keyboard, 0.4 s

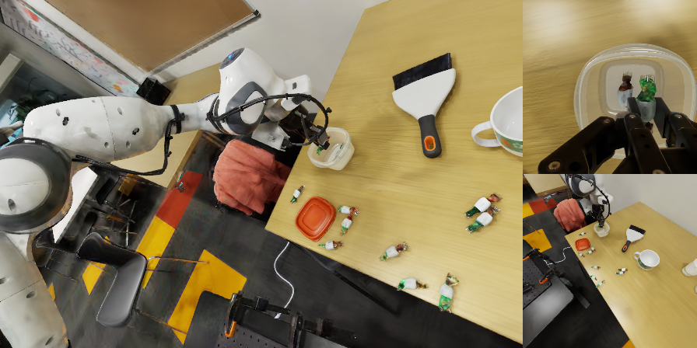R -270 549 546, 1 100 -4, -67 3 74, 20. Camera 631, -54 59 60, 74 67 0

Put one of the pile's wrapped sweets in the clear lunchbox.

> f13 x20
